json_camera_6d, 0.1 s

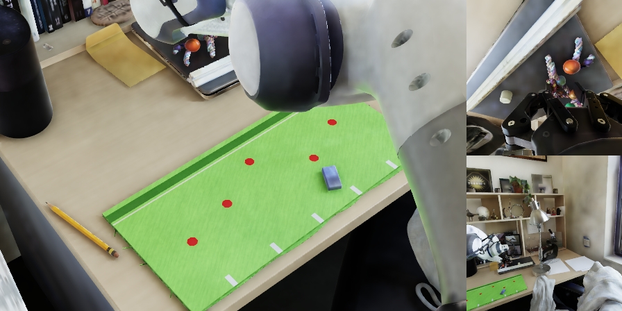R -55 -222 1135, 1 33 95, -99 -10 5, 48. Camera 701, -1 -70 -71
{"arm": {"position": [-0.055, -0.222, 1.135], "rotation": [-0.113, 0.940, -0.322, -0.993, -0.103, 0.050], "gripper": 0.048}}

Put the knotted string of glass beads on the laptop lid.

{"arm": {"position": [-0.051, -0.216, 1.139], "rotation": [-0.137, 0.935, -0.327, -0.990, -0.122, 0.066], "gripper": 0.008}}
